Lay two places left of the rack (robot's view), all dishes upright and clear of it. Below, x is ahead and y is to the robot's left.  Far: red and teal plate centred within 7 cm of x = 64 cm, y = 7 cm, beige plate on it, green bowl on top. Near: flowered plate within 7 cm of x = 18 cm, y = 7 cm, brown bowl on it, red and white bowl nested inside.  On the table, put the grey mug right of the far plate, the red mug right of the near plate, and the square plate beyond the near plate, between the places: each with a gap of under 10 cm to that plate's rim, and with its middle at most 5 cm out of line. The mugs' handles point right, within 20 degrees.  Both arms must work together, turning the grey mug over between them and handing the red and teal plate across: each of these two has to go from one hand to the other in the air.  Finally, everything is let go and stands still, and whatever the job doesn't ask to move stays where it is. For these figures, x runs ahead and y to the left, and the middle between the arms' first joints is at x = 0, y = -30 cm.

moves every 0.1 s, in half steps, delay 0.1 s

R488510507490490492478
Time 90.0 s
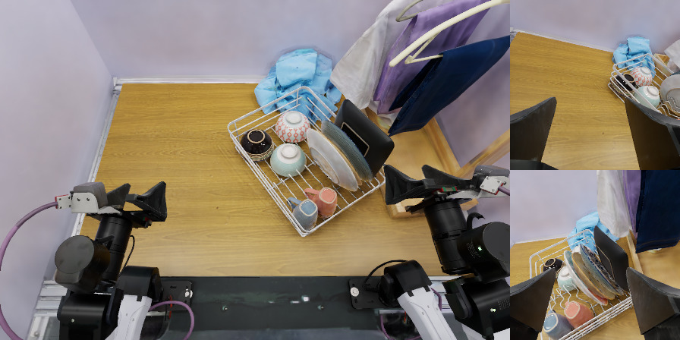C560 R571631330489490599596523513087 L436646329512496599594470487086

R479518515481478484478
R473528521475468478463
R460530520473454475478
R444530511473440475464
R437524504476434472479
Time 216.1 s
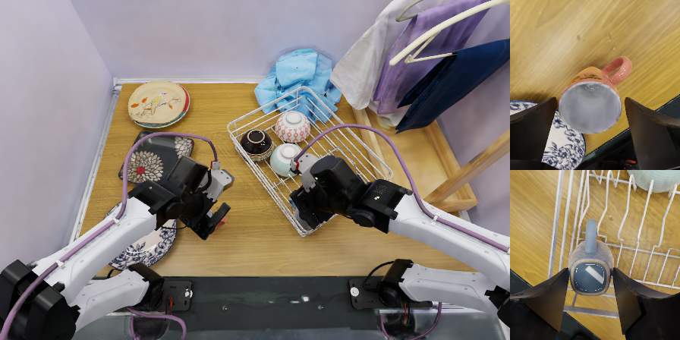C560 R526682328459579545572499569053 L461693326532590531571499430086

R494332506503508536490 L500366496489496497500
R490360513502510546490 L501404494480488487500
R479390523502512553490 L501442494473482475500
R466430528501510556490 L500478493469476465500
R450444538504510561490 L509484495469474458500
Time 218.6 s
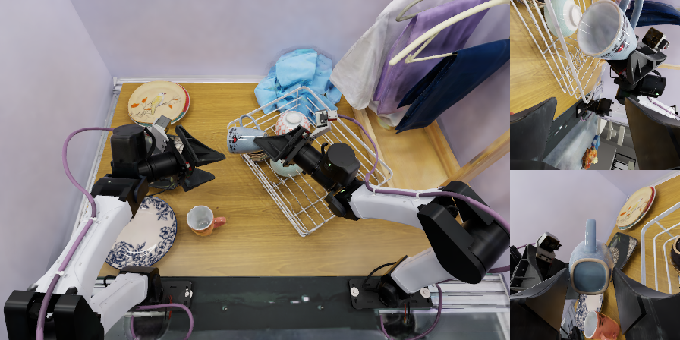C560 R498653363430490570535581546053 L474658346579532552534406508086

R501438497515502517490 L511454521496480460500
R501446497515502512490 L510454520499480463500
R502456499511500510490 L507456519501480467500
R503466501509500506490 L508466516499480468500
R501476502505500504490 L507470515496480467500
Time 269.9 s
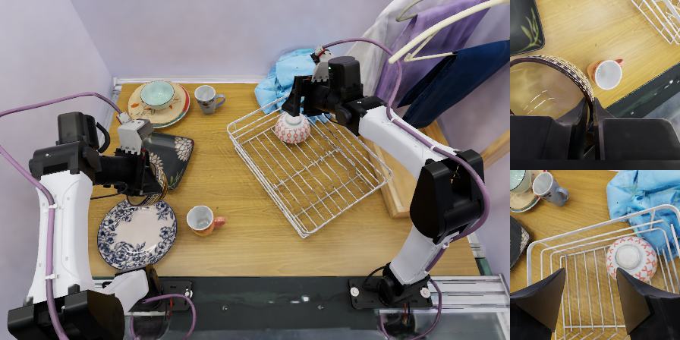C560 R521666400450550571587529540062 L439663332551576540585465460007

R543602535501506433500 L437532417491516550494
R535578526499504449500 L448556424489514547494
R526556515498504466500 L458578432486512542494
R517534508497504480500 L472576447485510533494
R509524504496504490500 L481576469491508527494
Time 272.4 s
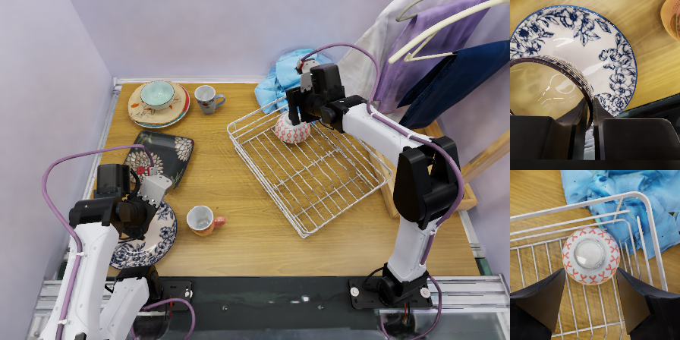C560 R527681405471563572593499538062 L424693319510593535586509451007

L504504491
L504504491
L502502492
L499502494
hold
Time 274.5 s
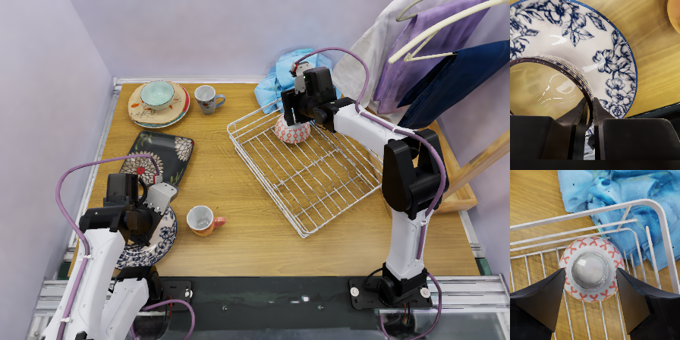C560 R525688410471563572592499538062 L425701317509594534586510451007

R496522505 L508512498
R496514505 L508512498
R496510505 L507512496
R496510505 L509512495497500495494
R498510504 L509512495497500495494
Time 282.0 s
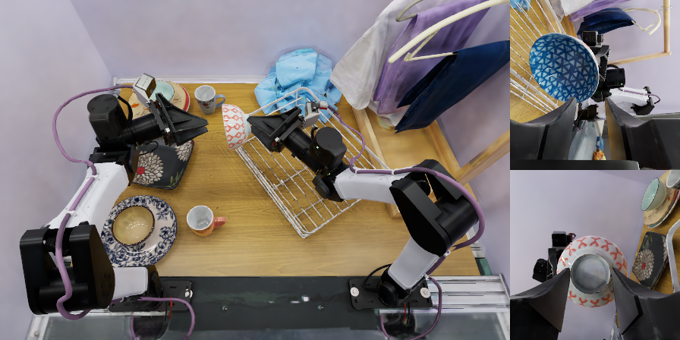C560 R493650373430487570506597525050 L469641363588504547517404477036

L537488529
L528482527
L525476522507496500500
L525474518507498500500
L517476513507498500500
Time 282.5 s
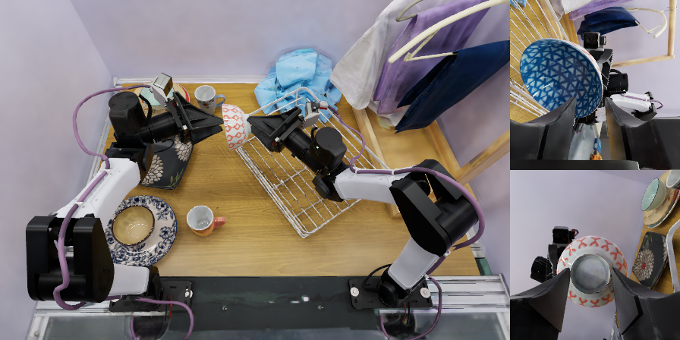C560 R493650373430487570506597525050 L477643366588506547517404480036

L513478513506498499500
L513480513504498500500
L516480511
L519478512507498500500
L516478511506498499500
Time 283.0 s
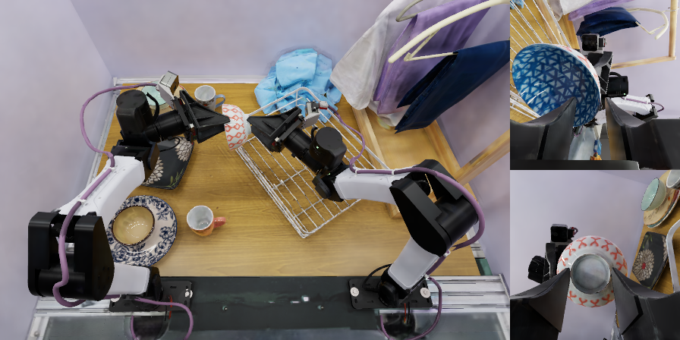C560 R493650373430487570506597525050 L481642366588506547517404480036

L509478511506498499500
L505478511506498499500
L502478511507498500500
L501478509507500500500
L502478508507500500500
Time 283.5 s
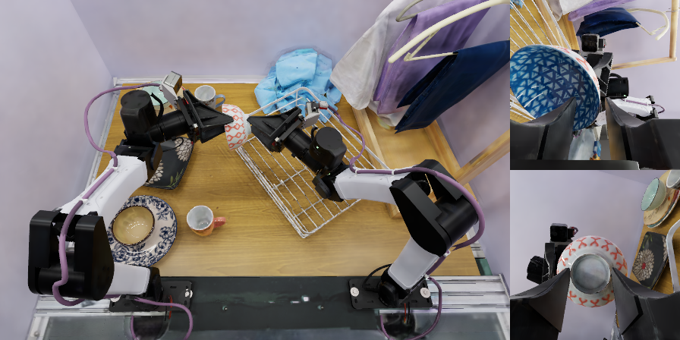C560 R493650373430487570506597525050 L482643367588506547517404480036

L501478506507500500500
L500482504
L499490503
hold
hold
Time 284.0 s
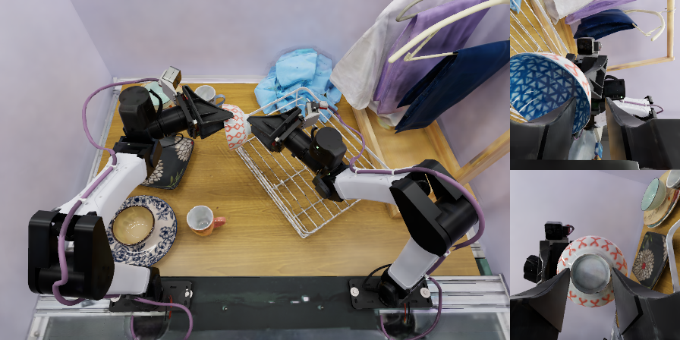C560 R493650373430487570506597525050 L482640368588504547517404477036

hold
hold
hold
L500502500498500501464
L500502500497500499464
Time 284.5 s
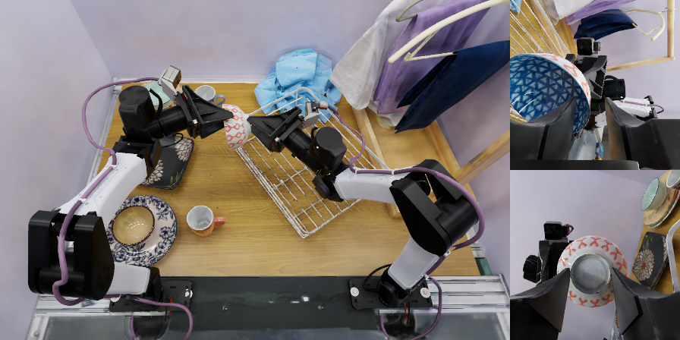C560 R493650373430487570506597525050 L482640368588505547517404477031

L500500500499500498476
hold
hold
hold
hold
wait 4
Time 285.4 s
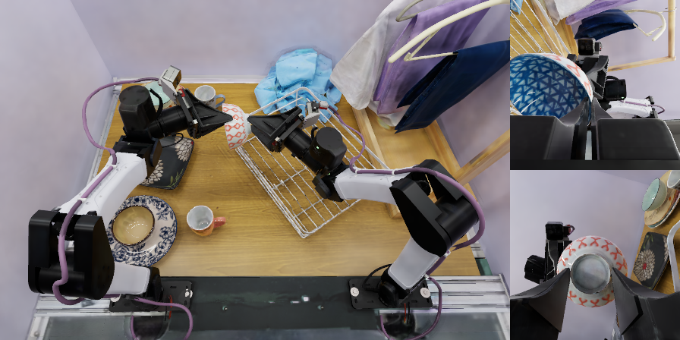C560 R493650373430486570505597524050 L482640368588505547518404477004

hold
R500504500
R500504500
R500506500
R497506499
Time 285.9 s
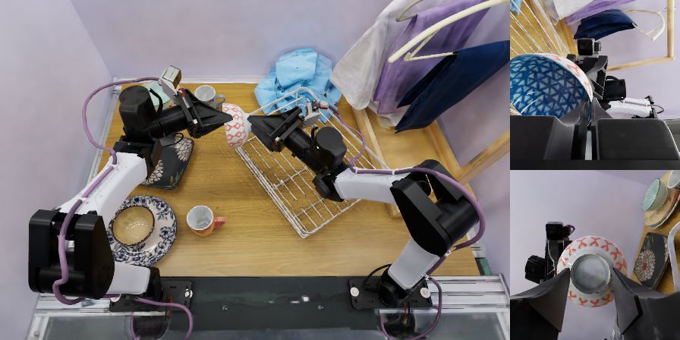C560 R493649373430486570505597525050 L482640368588504547517404476004

R497504499
R498504501
R500504500
R500504500
R498506501
R500506500
R500504500
R500504500
R500504500
R500504500
R500504500
R500504500
R500504500
R500504500
R500504500
R500504500500500500521
R500504500500500500521
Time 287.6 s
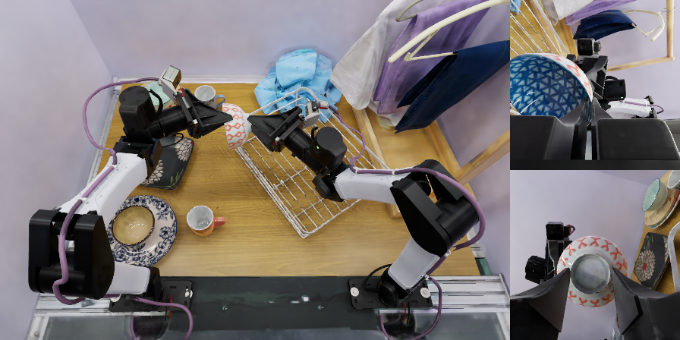C560 R493649373430486570505597525050 L482640368588504547517404477004

R500504500500500500520
R498508501
R499512503 L500496500508500502497
R498514501 L500494500509500504497
R499512503 L500494500508500502497
R527510502 L500494500508500502497
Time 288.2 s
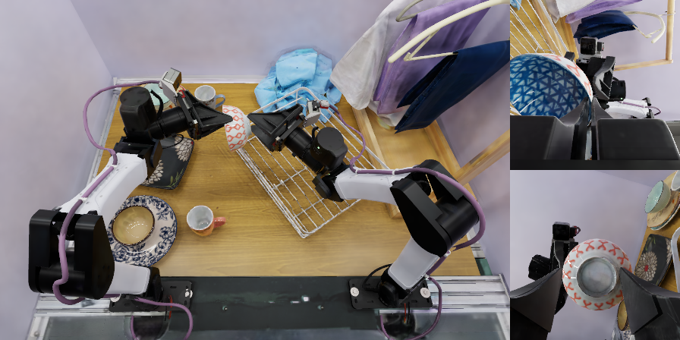C560 R493648373430484570505596526070 L482641368588505548516403481004

R559506504498500497500 L500494500507500503497
R578502504 L500494500506500501497
R583474482510498489500 L482502483505504516497
R571452451517496482500 L465508465506506529497
R547454443518492480500 L461508460504506530497
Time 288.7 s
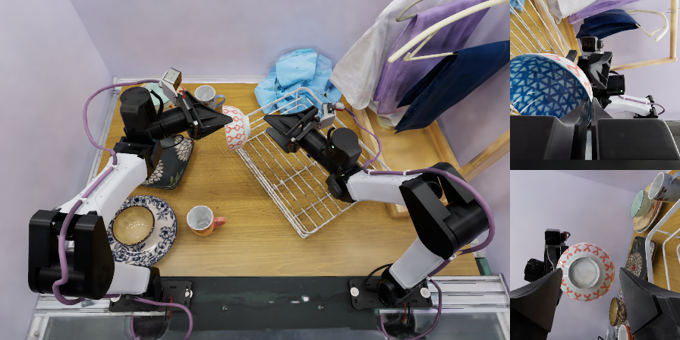C560 R505652374432489572510597524070 L482642367588508548520404479004

R543464436519494474506 L451504450506510536497
R544484438518496465506 L448510443505512542497
R536510452509498469500 L460516450499514536497
R542502446511500465500 L456522440496514540497
R545500444515500463500 L453528431495516541497
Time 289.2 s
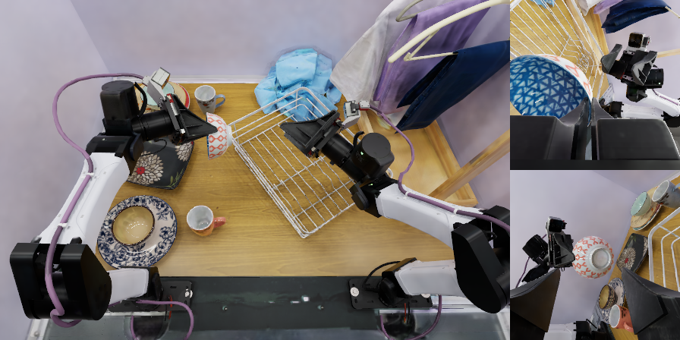C560 R513643363429488569521590538075 L473643361584525548541413473004

R539512453508500467500 L459524438495514534497
R543506448511500465507 L453522435497512537497
R544510445511500460507 L450524430497512542497
R535522455504500465506 L457516442498512534497
R544514445509500464505 L452516438497512537497
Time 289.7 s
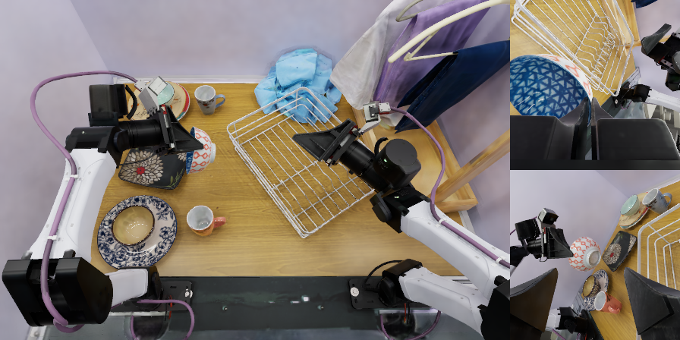C560 R521639353428492569537579548081 L464648353578545543559425470004

R546516441509500461500 L449520433496512540497
R538524455502500466500 L457516442497510533497
R523520469500498477500 L450516434497510537497
R507524489493498485500 L445516430497510542497
R502522499491498489500 L437520424497512549497
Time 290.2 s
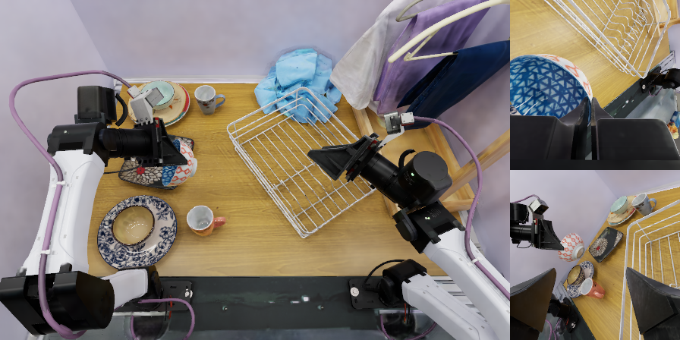C560 R528637343428496569549568555086 L455652344567561541574442466004

R501512502493498493500 L430522421498512553497
L428524417497512556497
R502492499 L426526419497512556497
R501484497 L424526418497510556497
R499484498 L422530419495510557497
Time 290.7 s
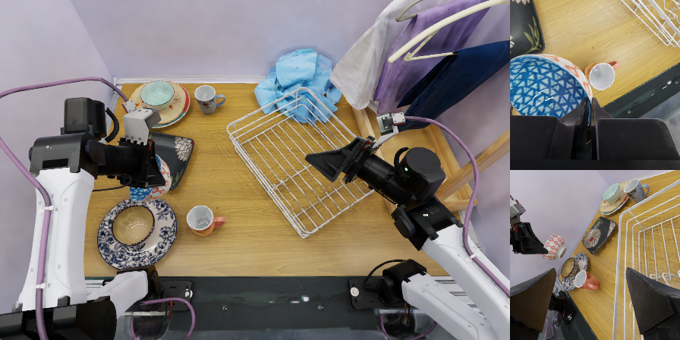C560 R528642344428504569552568551086 L443655333546578541586470459004

R499490498 L422538419491508557497
R500492500 L424546418488508557497
R502496499 L435564432486508553497
R502496499 L450574446487508548497
L463576462487506541497
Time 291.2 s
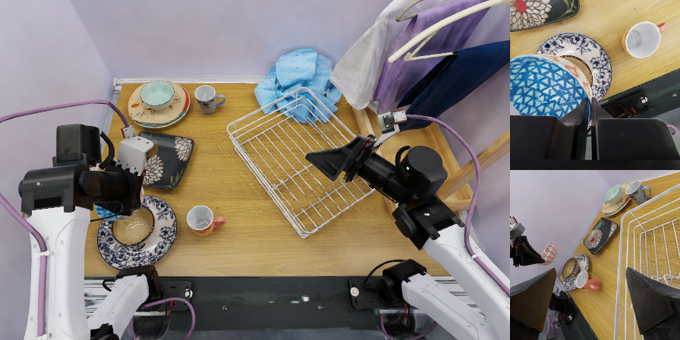C560 R528640344427503569552568552086 L430661321520588543589502455004

L475564482494504532497
L481548500499500524497
L485540507500498519497
L490532506498496513497
L491530505497494511497
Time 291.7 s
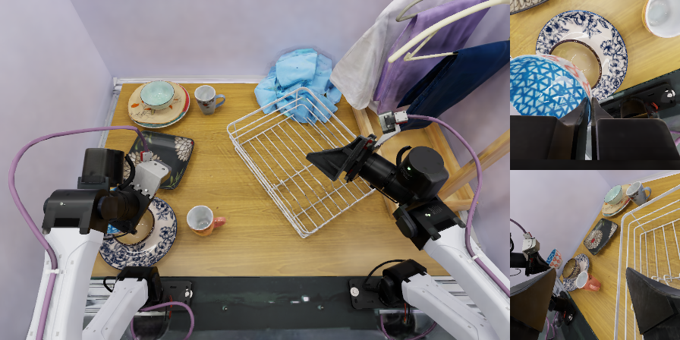C560 R528640344427502569552568552086 L426672317507591540585515450004

L494526501496494509497
L496526500496494509497
L494526499495494508497
L494524499495494508497
L494518499496494505497
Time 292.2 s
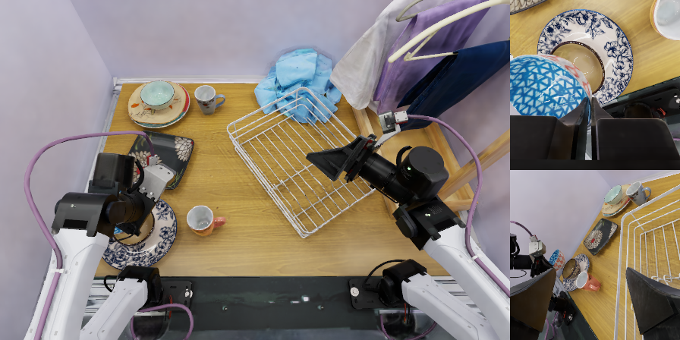C560 R528640344427502569552568552086 L426676317503591541584520450004

L496512498496494505497
L496510498497494502497
L497510495495496503497
L497510495494496501497
L496510493494496501497
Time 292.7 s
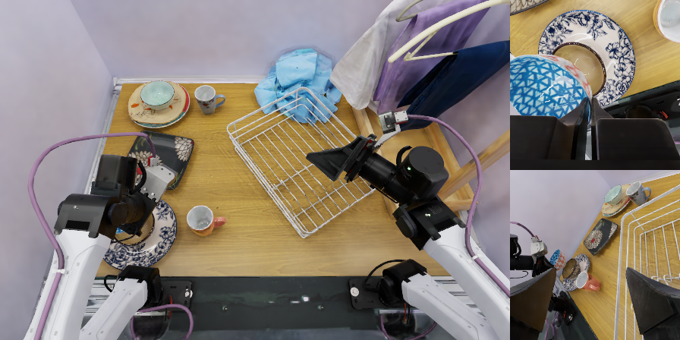C560 R528640344427502569552568552086 L426677318501591541584521450004

L497508495494496501497
L497508495494496501497
L498506497
L500504496
L500502496
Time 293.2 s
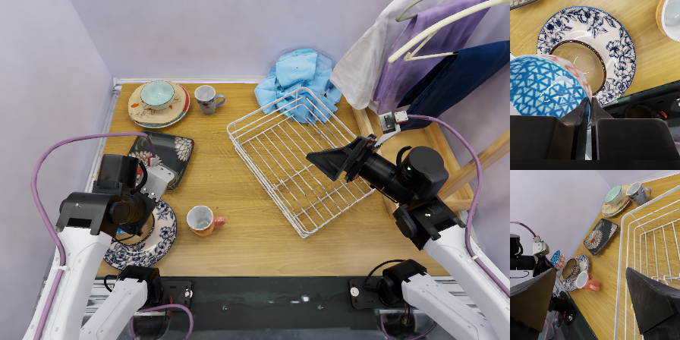C560 R528640344427502569552568552086 L425678318500592540585521452004

hold
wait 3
L502524496
L505546497
L504544500
L505538509
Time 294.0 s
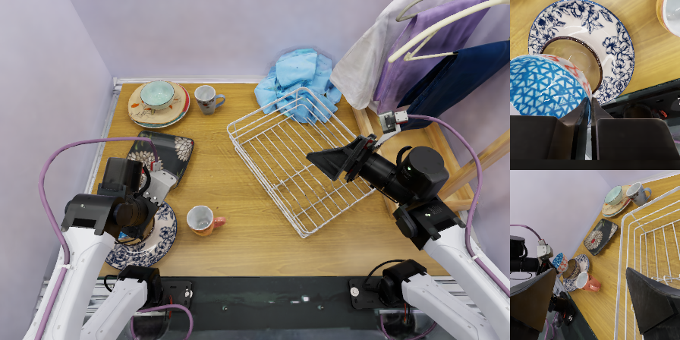C560 R528640344427502569552568552086 L426683315500594535585519450004

L505528520512500500497
L505532520512500500497
L506524517511500498497
L504518518511498498497
L503512520511498498497
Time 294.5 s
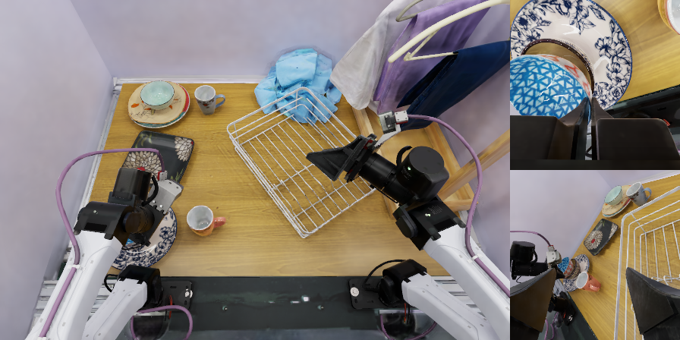C560 R528640344427502569552568552086 L426690315500594535584519450004

L503514517511498498497
L503514512509498499497
L501514509506498499497
L501514509
L501516506
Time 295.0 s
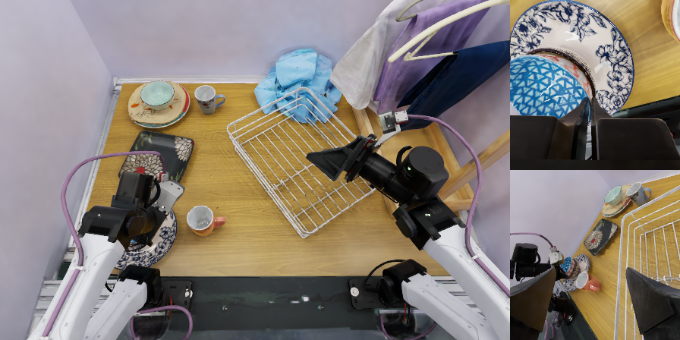C560 R528640344427502569552568552086 L426693316500593538584521450004

L501512506
L503510501
L503510501
L503510501
L502510499
L502510499
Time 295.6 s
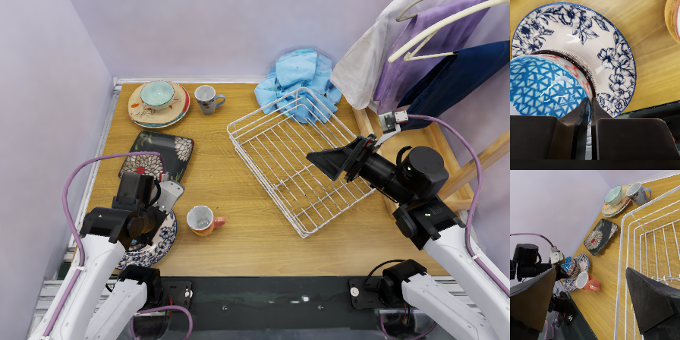C560 R528640344427502569552568552086 L426694317499592539584522451004

L503508498
L503508498
L503508498
L503508498498500497517
L503508498499500498517
L503508498499500498515
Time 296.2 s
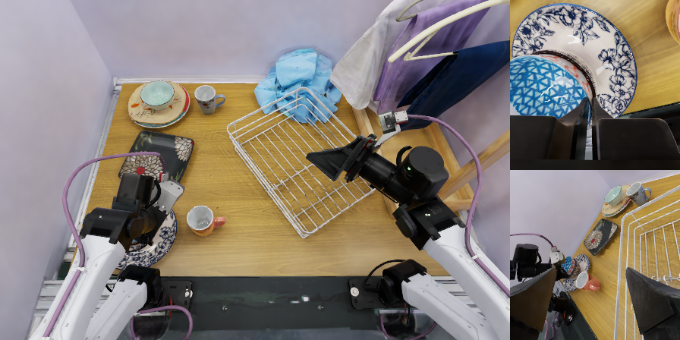C560 R528640344427502569552568552086 L426695317499592540584522451011

L504500502
L503494505
L502496503
L504496502
L505468497
L506442491
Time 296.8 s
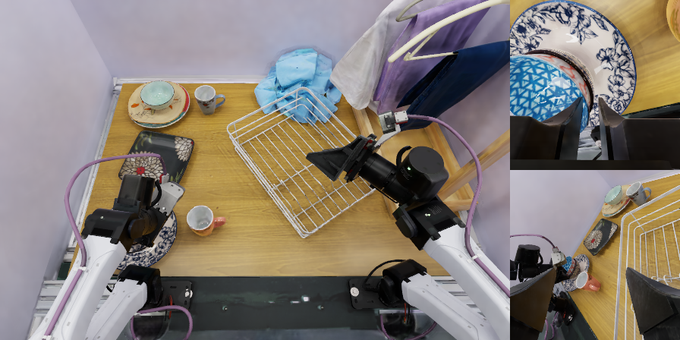C560 R528640344427502569552568552086 L426696317499592539585522452019

L507404489500500500508
L504382483500502500508
L497368476494500501535
L491362470490500504530
L487360468486500504540
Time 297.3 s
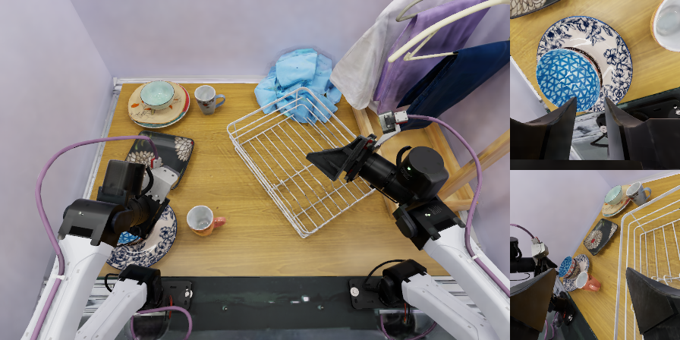C560 R528640344427502569552568552086 L428675319501589546585523453044

L486360466486500504532
L487408463486502504526
L489456462486502504510
L491500463484504505500
L493506469486504504500
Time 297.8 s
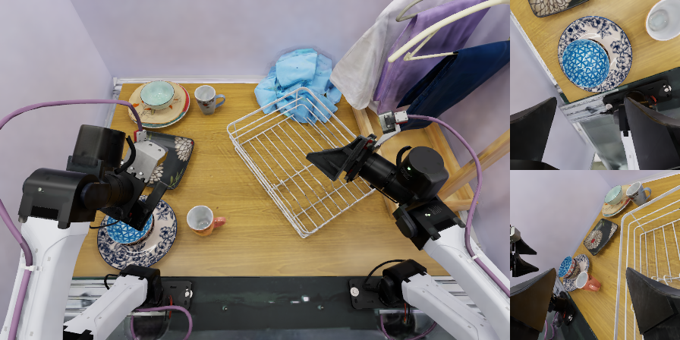C560 R528640344427502569552568552086 L427654318500590543586522453086

L495502480492504502500
L495500484495504503500
L495498489
L497496495
L497496499
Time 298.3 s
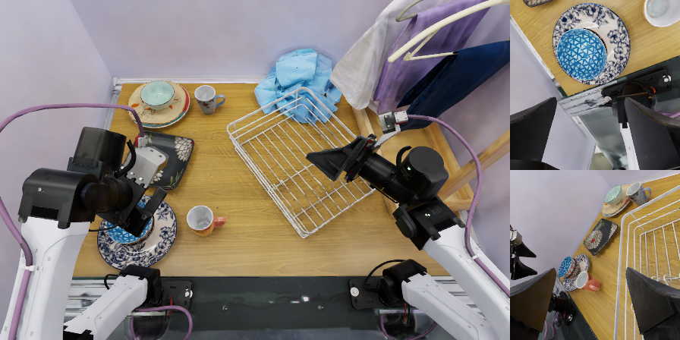C560 R528640344427502569552568552086 L427655314500592539585521451086

L498496501
L499494503
L499496503
L499496503
hold
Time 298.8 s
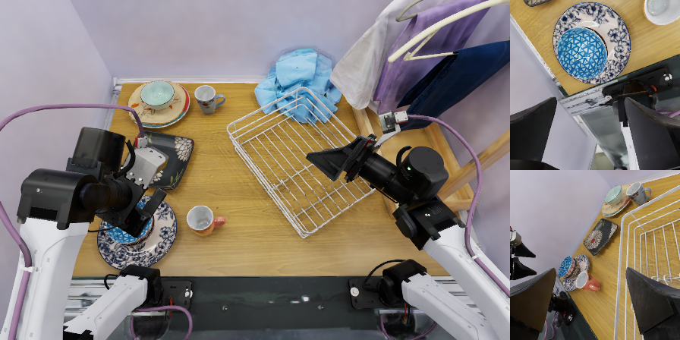C560 R528640344427502569552568552086 L426655314500592539584521451086

hold
hold
hold
hold
hold
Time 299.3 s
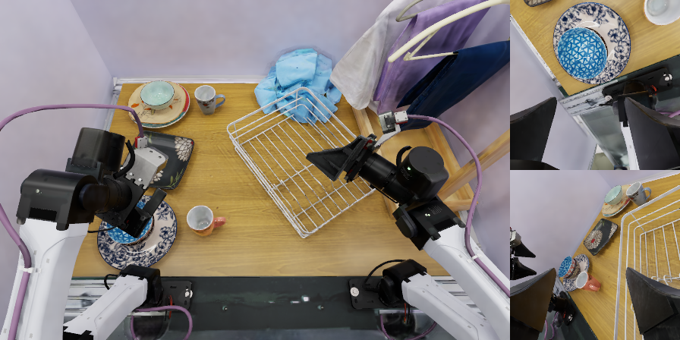C560 R528640344427502569552568552086 L426655314500592539584521451086

hold
hold
hold
hold
hold
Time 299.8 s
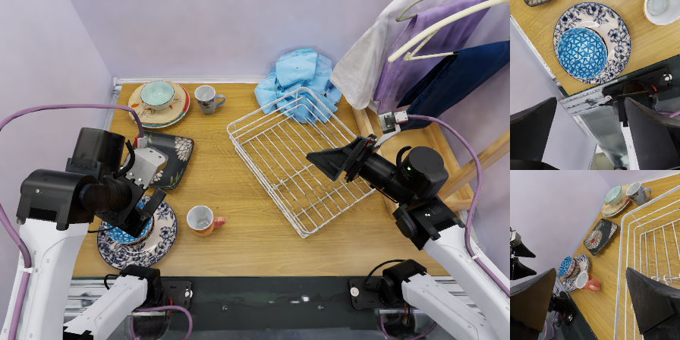C560 R528640344427502569552568552086 L426655314500592539584521451086

hold
hold
hold
hold
hold
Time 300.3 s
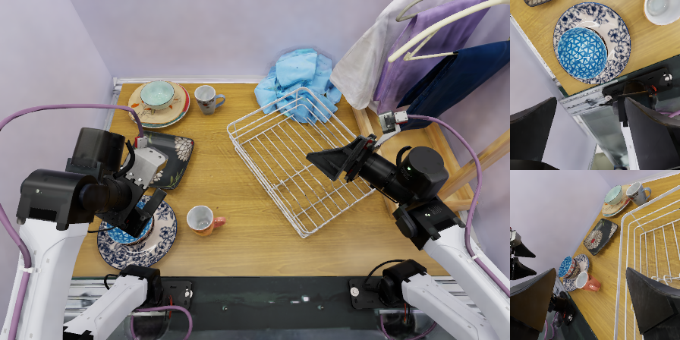C560 R528640344427502569552568552086 L426655314500592539584521451086

done
